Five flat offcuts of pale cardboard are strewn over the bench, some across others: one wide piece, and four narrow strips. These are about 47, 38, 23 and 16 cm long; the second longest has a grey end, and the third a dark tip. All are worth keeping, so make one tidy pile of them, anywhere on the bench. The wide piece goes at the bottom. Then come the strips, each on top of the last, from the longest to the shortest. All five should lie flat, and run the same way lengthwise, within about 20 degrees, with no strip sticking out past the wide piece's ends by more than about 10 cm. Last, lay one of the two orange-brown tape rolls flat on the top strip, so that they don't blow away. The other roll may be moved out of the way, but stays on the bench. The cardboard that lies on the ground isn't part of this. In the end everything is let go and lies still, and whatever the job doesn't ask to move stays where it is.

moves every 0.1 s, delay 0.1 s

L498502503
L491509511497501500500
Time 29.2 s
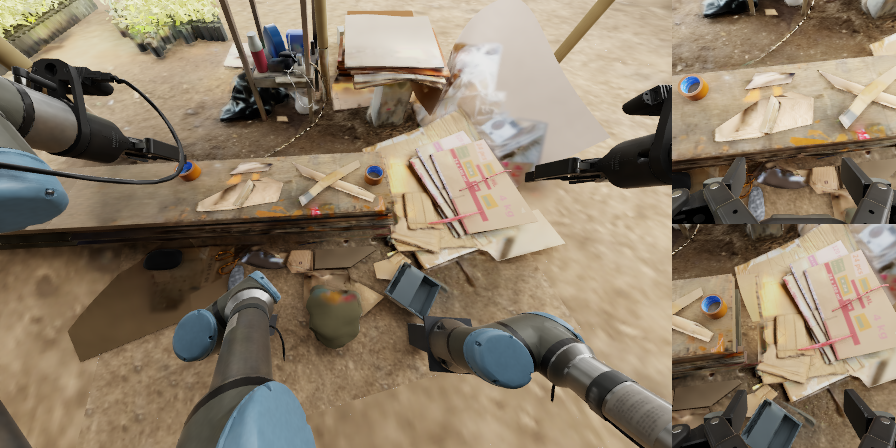C565 R610586321502588547600501494088 L394582335500586550600502495088

L482521524494503500500
L474534537490504500500
L470547548488505500500
L469561556486506501500
L472575560485507501500
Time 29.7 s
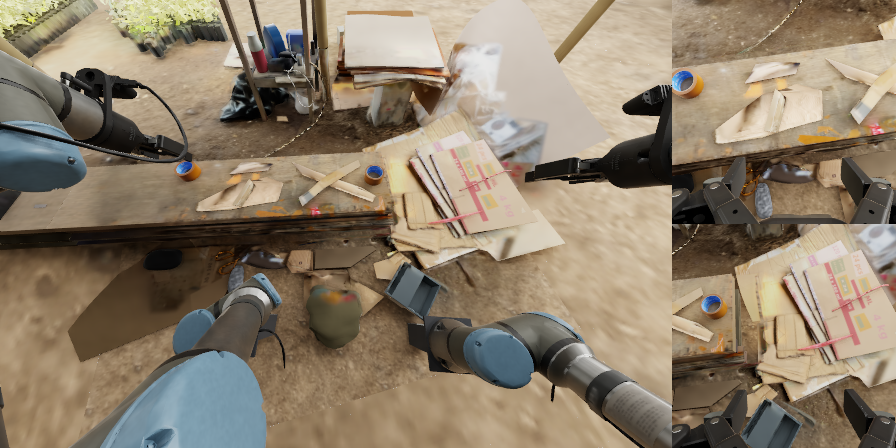C565 R610586321502588547600501494088 L383598351503593537599501489088

L477587561484508502500
L484596559483509502500
L491602554484509503500
L497602546485509503500
L502597536487508504500
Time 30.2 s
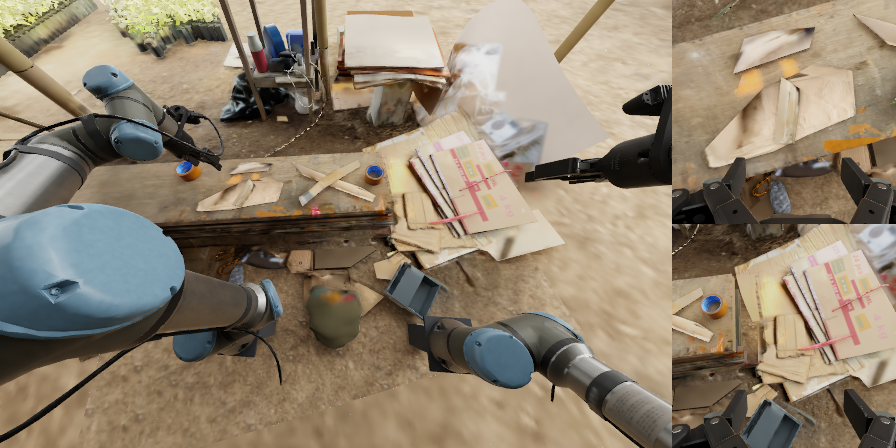C565 R610586321502588547600501494088 L376641376503599512597500476088

L505585526488507503500
L506567517491506503500
L504542510495504501500
L502519505
L500505502
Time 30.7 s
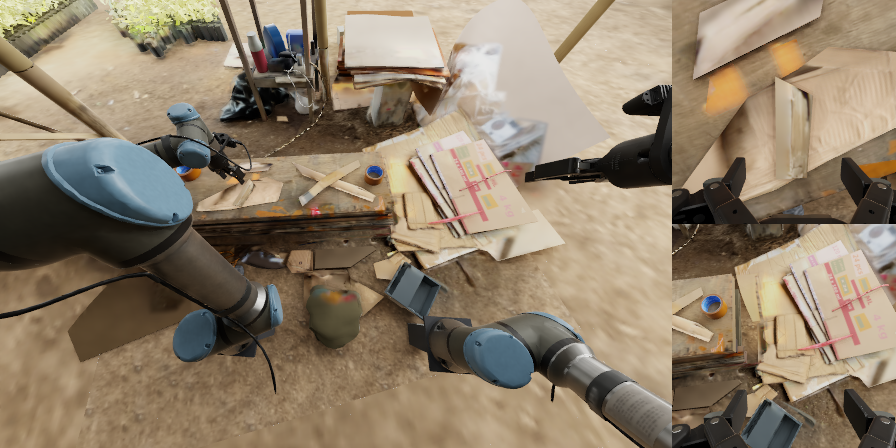C565 R610586321502588547600501494088 L378667384500600500595500468088

hold
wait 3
L500514501
L501544501
L503571498
L504567495
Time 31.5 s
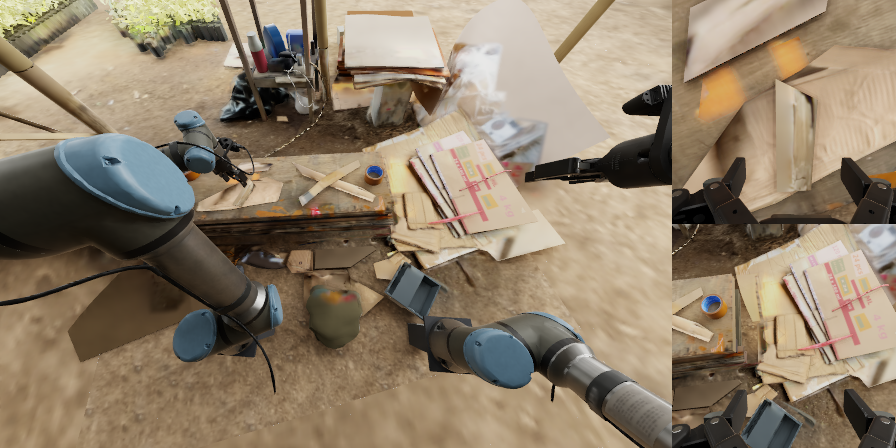C565 R610586321502588547600501494088 L378677384500600500595500468088

L503537496
L501511498
hold
hold
hold
L500500500499500500460
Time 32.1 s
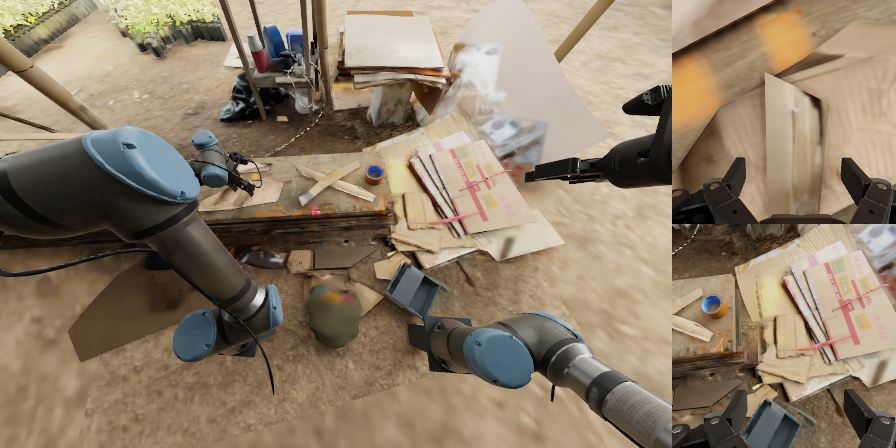C565 R610586321502588547600501494088 L379690383500600500595500468088

L500500500499500500460
L500500500500500500460
L500499501501500501460
L500499500500500500460
L500499500500500500460
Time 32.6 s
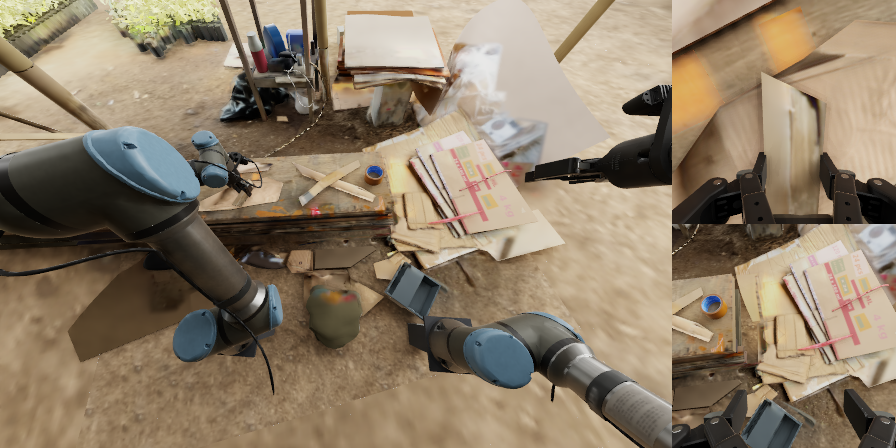C565 R610586321502588547600501494088 L379690383500600500595500468051

L500493500500500500460
L500487501
L500485500
L500485501
L499484501
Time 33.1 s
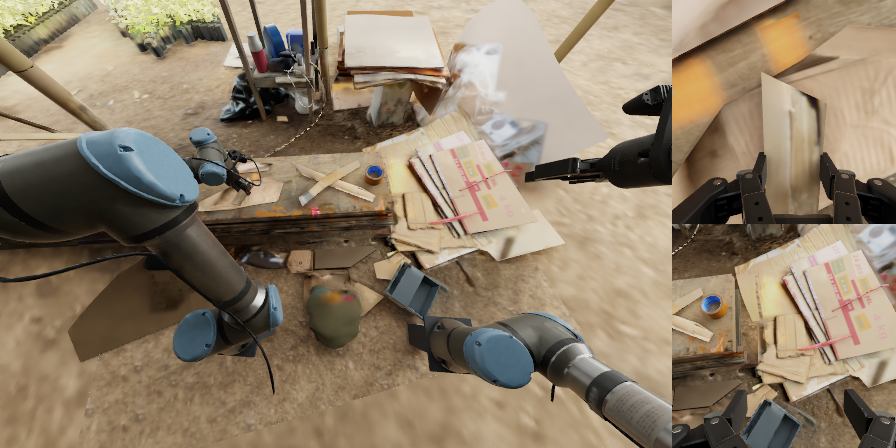C565 R610586321502588547600501494088 L379686383500600500595500468051

L499484501
L500490501
L500496501
hold
hold
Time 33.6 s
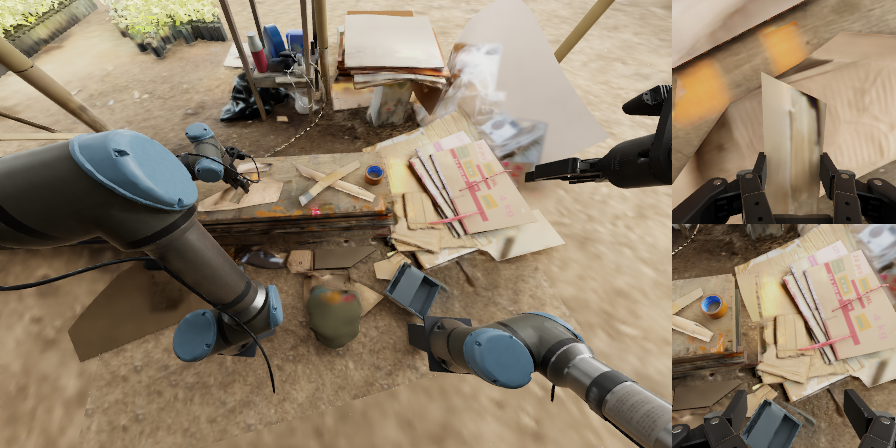C565 R610586321502588547600501494088 L379682383500600500595500468051

L499499502500501500490
L498499508500505500490
L498500517500512500490
L497502526499518500490
L497503532499523500490
L496503538499527500490
L497504541500530499490
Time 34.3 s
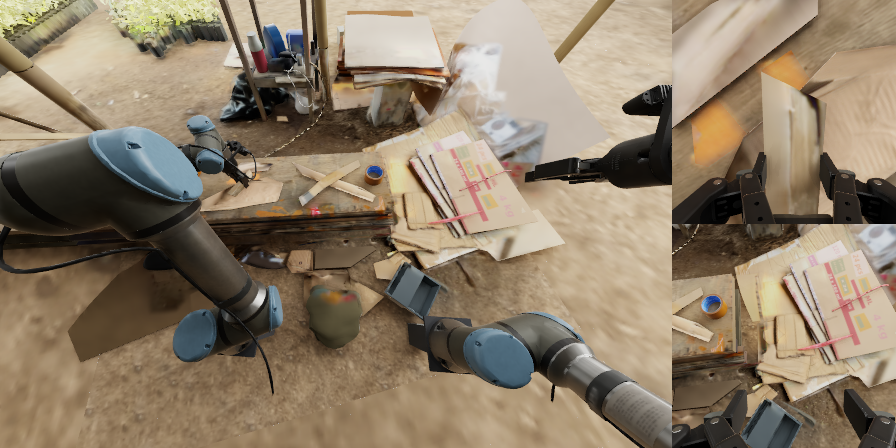C565 R610586321502588547600501494088 L378682395500600500582500443051

L497505544500532499490
L498507543500533499490
L499508543500533500490
L500508540500532500490
L501508537500530500490
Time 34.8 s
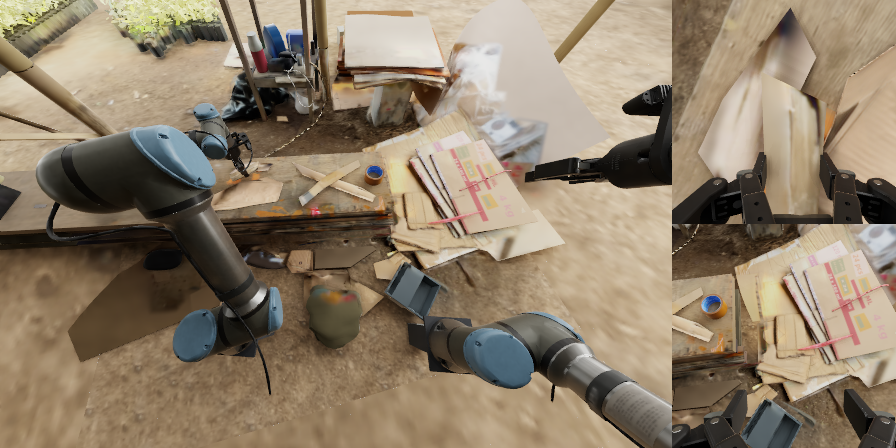C565 R610586321502588547600501494088 L376684413501600500549500413051

L501508532500527500490
L502508527499522500490
L502507520499517500490
L502505512499511500490
L500504504500505500490
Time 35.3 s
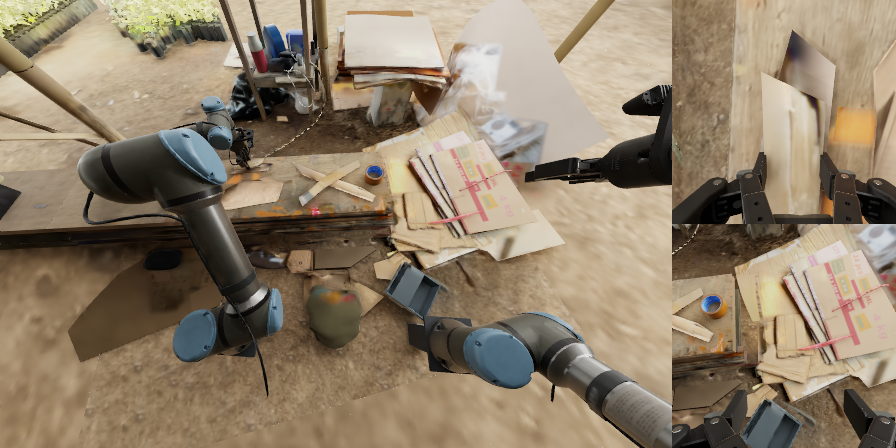C565 R610586321502588547600501494088 L377686426500600500513500401051

L500502501
L500502500
L500502499
L500502499
L500502499
L500502499
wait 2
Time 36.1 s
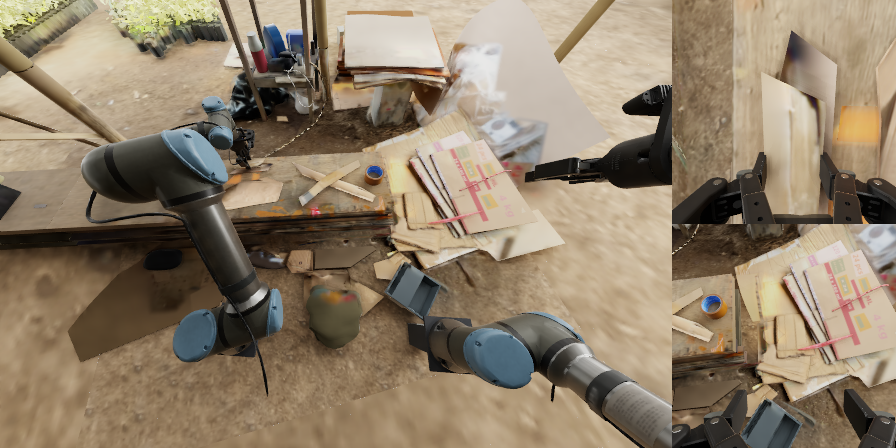C565 R610586321502588547600501494088 L377686426500600500512500401051

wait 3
L500503500
L500505500
L500505500
L500504500
L500504500
L500503500
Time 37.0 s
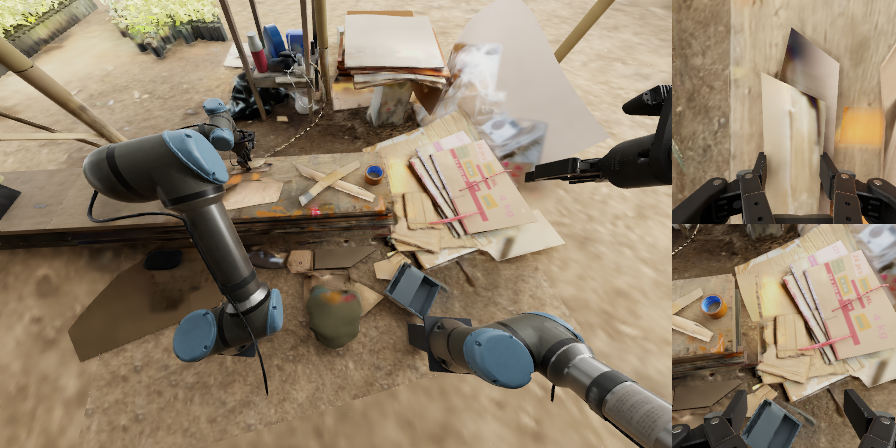C565 R610586321502588547600501494088 L377689426500600500512500401051

hold
L500500500500500500537
L500500500500500500537
L500500500500500500537
L500500500500500500527
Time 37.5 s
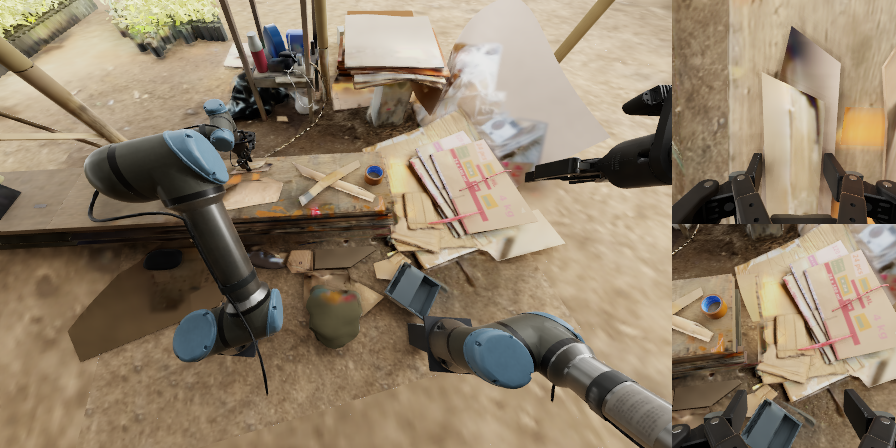C565 R610586321502588547600501494088 L377689426500600500512500401073

L500496500500500500514
L500492500
L500488500
L500485502
L500489502
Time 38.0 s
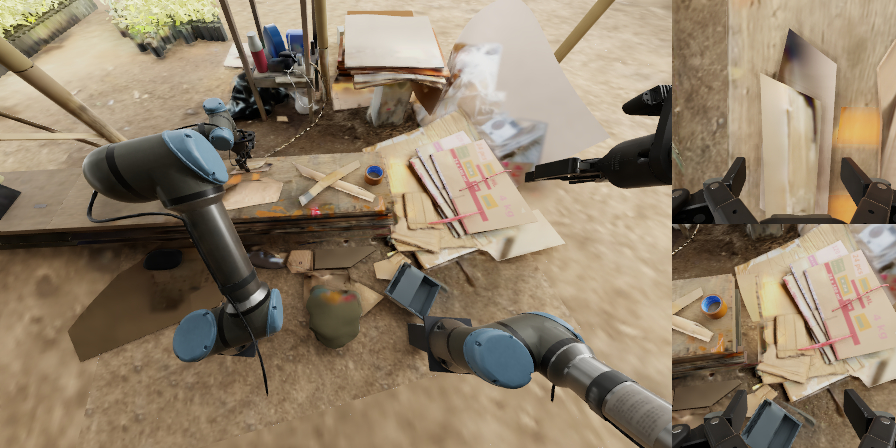C565 R610586321502588547600501494088 L377687426501600499512499401087

L500493502
L500496502
L500496501
L500497501
hold
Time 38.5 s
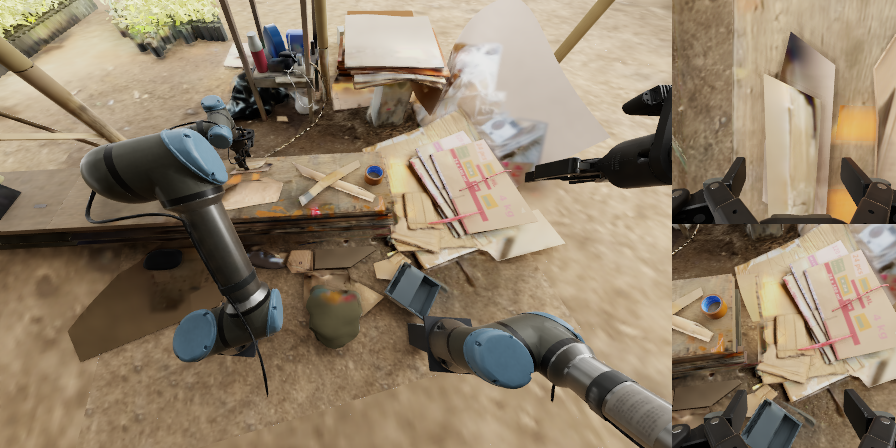C565 R610586321502588547600501494088 L377685426500600500512500401087

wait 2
L504499500
L515497501500498500500
L532493502500495500500
L550490502500492500500
L565486500500490500500
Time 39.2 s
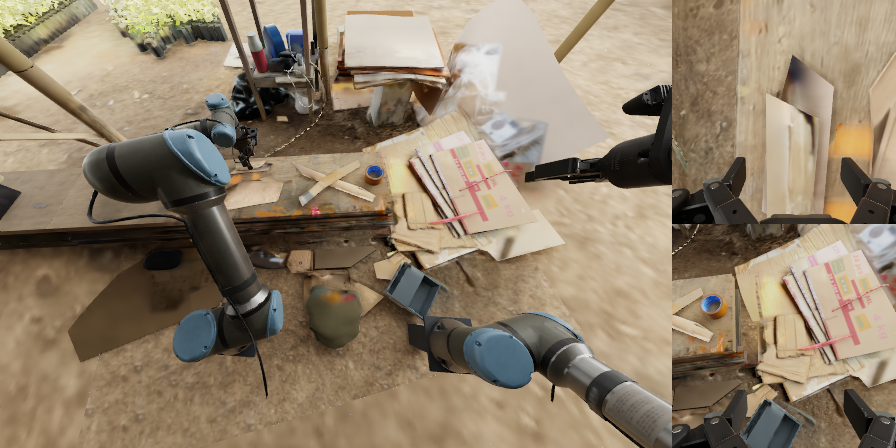C565 R610586321502588547600501494088 L386683427501600500517500401087

L576484498500488500500
L586482494500487500500
L592481489500486500500
L596479484500485500500
L597479479500484500500
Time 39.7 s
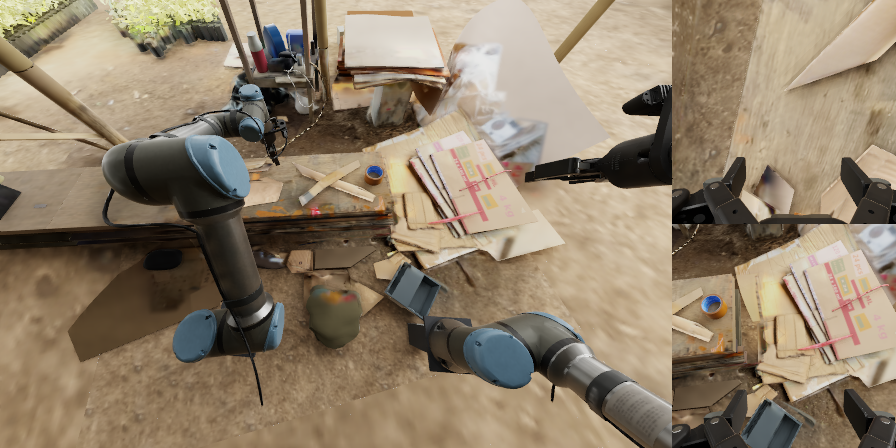C565 R610586321502588547600501494088 L420676425501600500534500406087

L596480474499484500500
L591480471500485500500
L584481468500486500500
L576482468500488501500
L566485468499489501500
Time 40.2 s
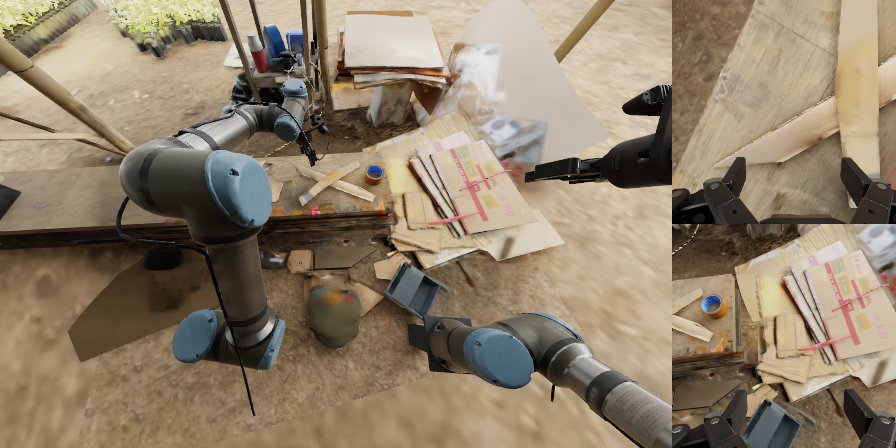C565 R610586321502588547600501494088 L465666412501600500557499418087

L553487473500491501500
L539489479501493500500
L523494487501496500500
L510498493
L502500498
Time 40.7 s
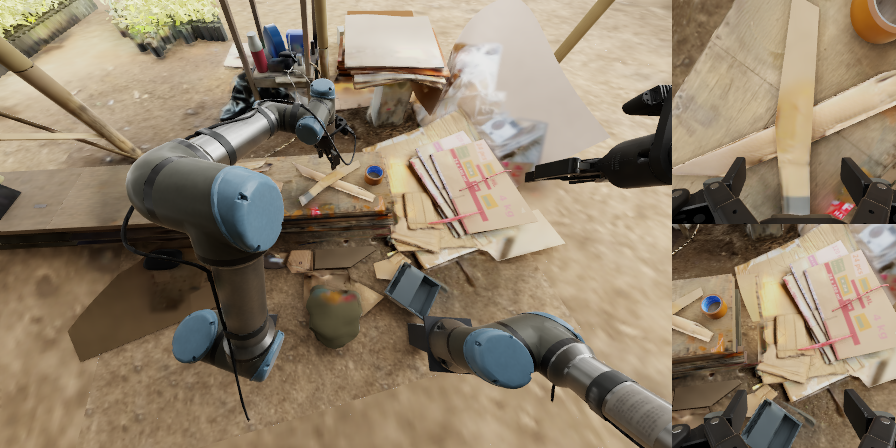C565 R610586321502588547600501494088 L481663403500600500565500424087

hold
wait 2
L502517501
L506555503
L508590502
L507588499
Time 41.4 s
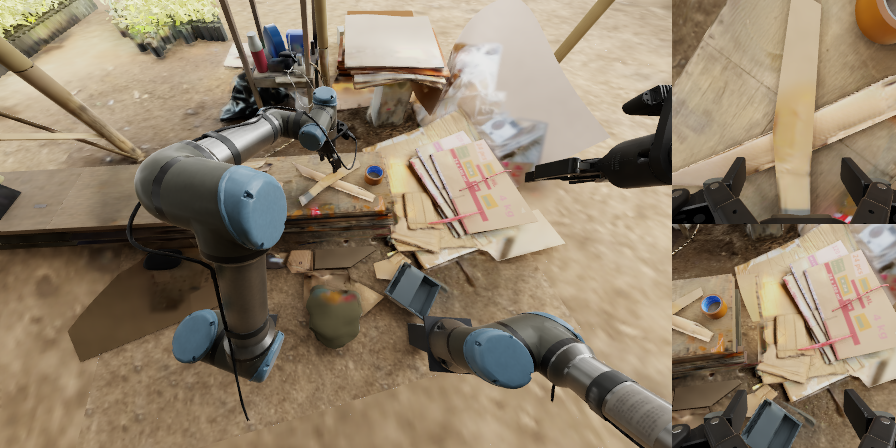C565 R610586321502588547600501494088 L483678404500600501565500424087

L503549498
L501516499
L499502500
L499502500
hold
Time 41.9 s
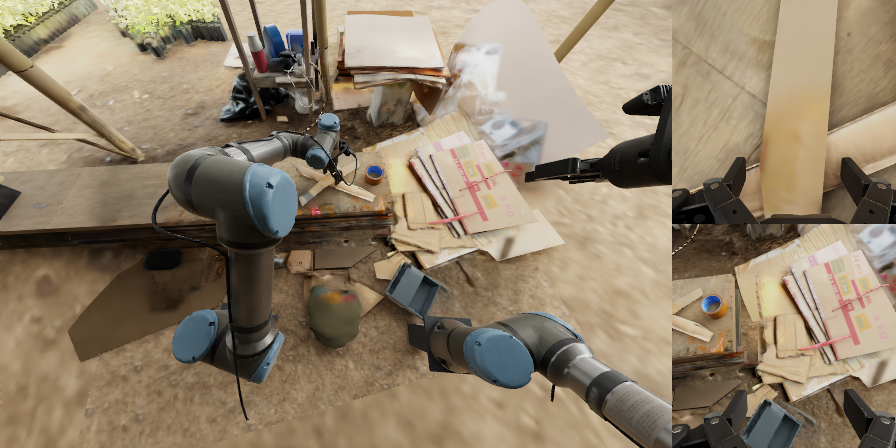C565 R610586321502588547600501494088 L484690404500600500565500424087

hold
hold
hold
L500500500500500500460
L500500500500500500460
L500500500500500500460
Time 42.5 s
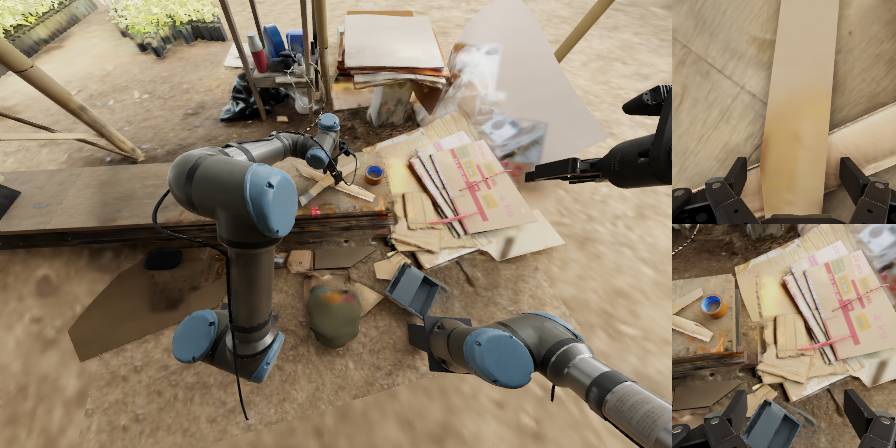C565 R610586321502588547600501494088 L484690404500600500565500424068

L500500500500500500460
L500500500500500500460
L500500500500500500460
L500494500500500500460
L500488500
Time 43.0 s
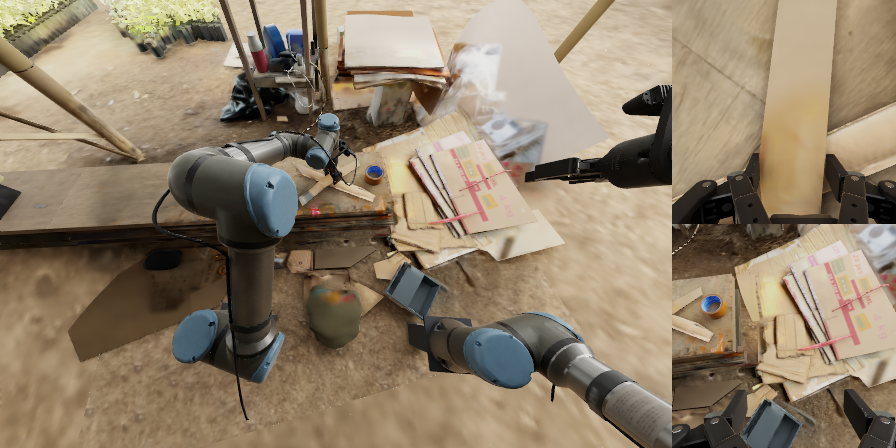C565 R610586321502588547600501494088 L484690404500600500565500424062

L500486500
L500489501
L500495500
L500497500
L501497500
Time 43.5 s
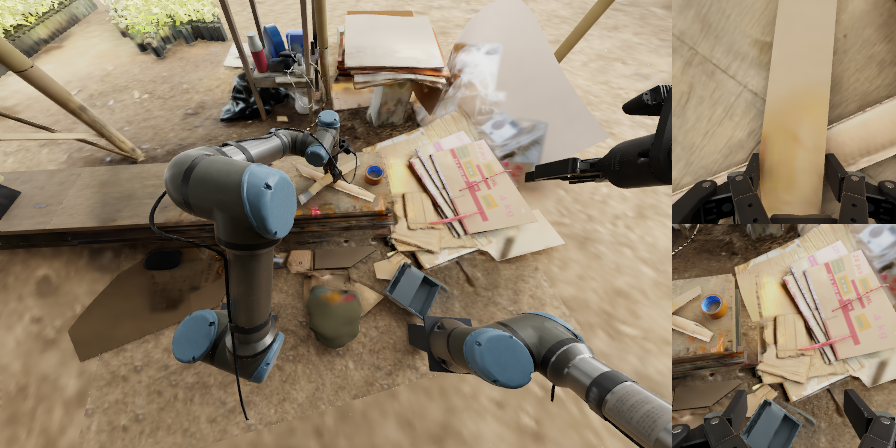C565 R610586321502588547600501494088 L484687404500600500565500424062

L500497500
L500497500
L500498500
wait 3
L501479502
L501433504
L501390503
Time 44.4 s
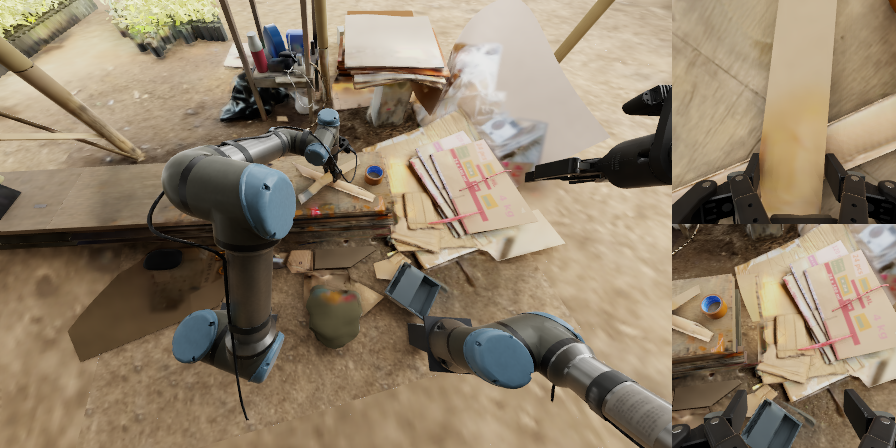C565 R610586321502588547600501494088 L484679404500600500565500424062

L500394499
L500441497
L500483499
hold
hold
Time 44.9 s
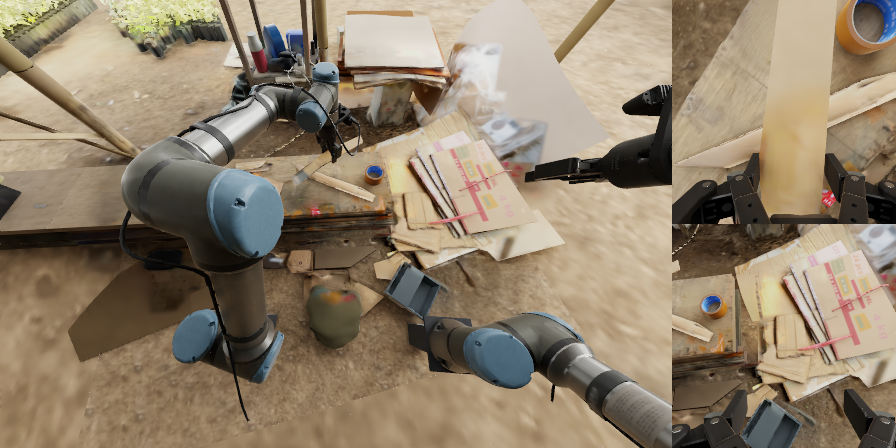C565 R610586321502588547600501494088 L484652404500600500565500424062

hold
L500504498500502500490
L498513493500507500490
L496525484499513500490
L494535475500519500490
L492543466500524500490
L489548458500527500490
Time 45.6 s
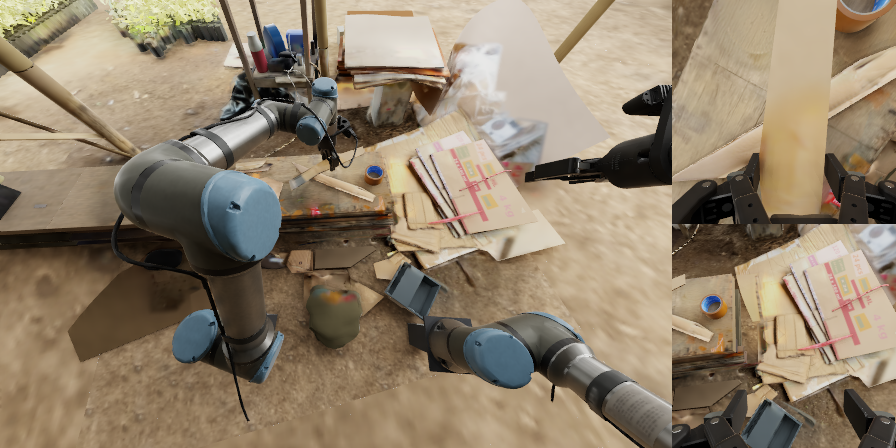C565 R610586321502588547600501494088 L482664396500600500547500412062

L487549453500529500490
L486547449500528500490
L486542449500527500490
L487535453500523500490
L490526462500518500490
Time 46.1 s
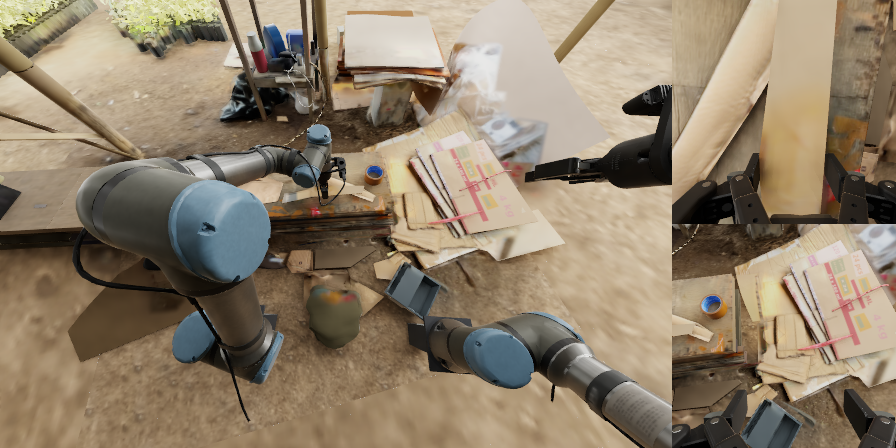C565 R610586321502588547600501494088 L476684375500600500506500400062

L493516475500511500490
L497507488500505500490
L499502496
hold
hold
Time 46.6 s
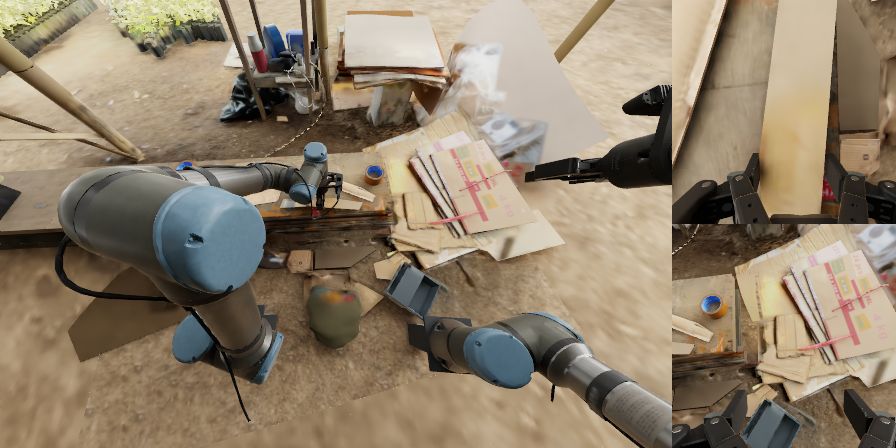C565 R610586321502588547600501494088 L475688368500600500497500400062

hold
L500502500
L500504500
L500505500
L500506499
L500506499
L500505499
L500504499
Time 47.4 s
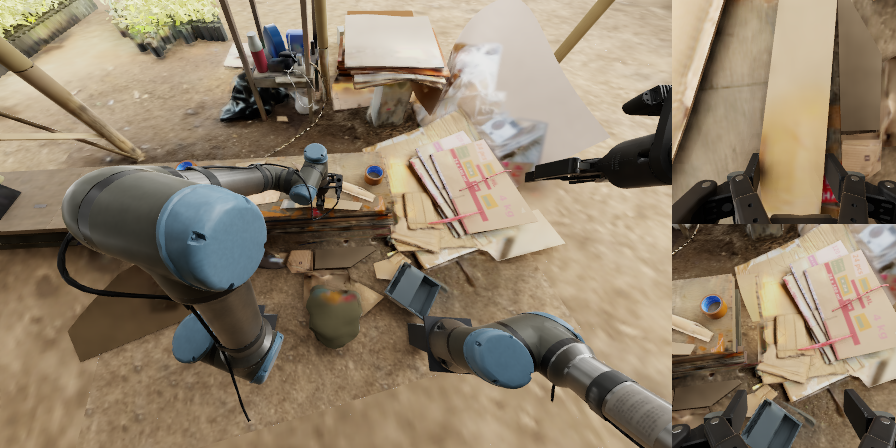C565 R610586321502588547600501494088 L475690368500600500497500400062

L500503499499500500525
L500503500499500500525
L500501500499500500525
L500500501500500500517
L500496500
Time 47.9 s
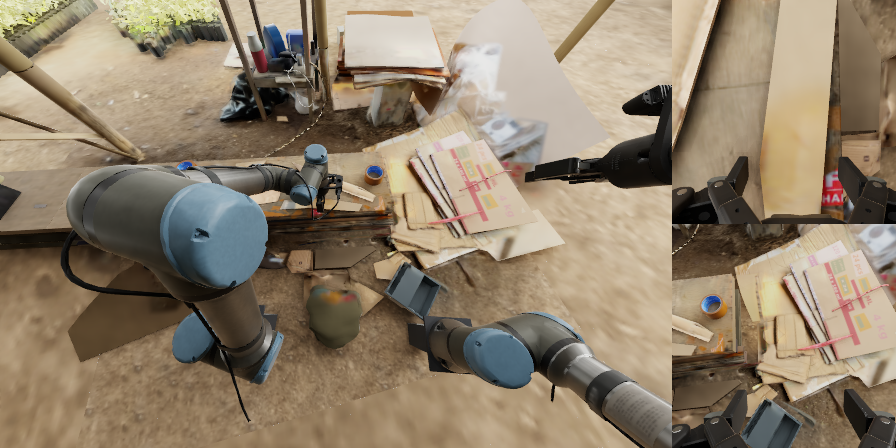C565 R610586321502588547600501494088 L475691368500600499497499400085

L500492500
L500488500
L500486501
L500491501
L500495501
